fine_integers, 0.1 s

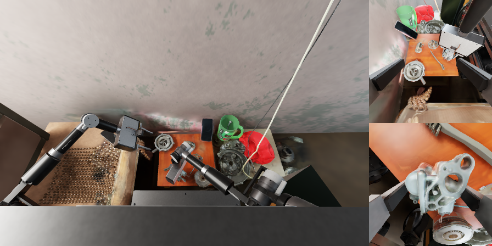R 383 45 36, -1 0 -100, 87 -49 -1, 66. L 496 188 266, 1 -71 -70, -100 -1 0, 82. Base. Camera 146 0 1011, 52 1 -85, 0 -100 -1
38270,4515,3595,-27076,-15889,133,6569,49592,18844,26617,17681,-17499,7413,8183,0,0,0

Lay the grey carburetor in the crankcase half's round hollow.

38093,4245,4475,-27115,-15944,273,2524,49574,18828,26595,17677,-17515,7409,8186,-7,-2,6
